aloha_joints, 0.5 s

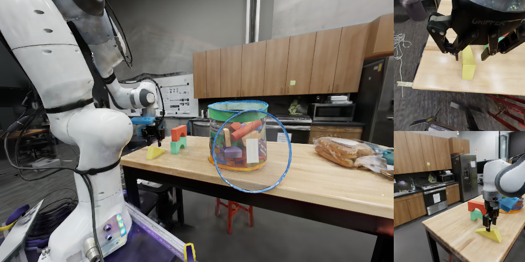R joints 9 -17 19 -155 7 140 9, 354 181 65, 1 0 -100, 23 -97 0, 70. Camera -163 -468 308, 81 55 -21, 55 -83 -4
[0.165, -0.305, 0.327, -2.709, 0.118, 2.450, 0.160, 0.79]

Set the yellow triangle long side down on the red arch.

[0.157, -0.180, 0.334, -2.708, 0.076, 2.558, 0.192, 0.79]
